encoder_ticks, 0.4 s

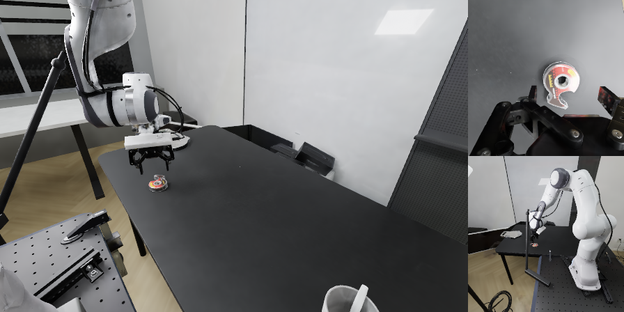R joints 28 37 14 -122 -22 157 -5, 395 396 72, 0 0 -100, -91 43 0, 87. Camera 150 -319 518, 58 66 -48, 75 -66 0
2370,2472,2212,664,1802,3839,1995,87

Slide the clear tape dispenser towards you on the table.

done
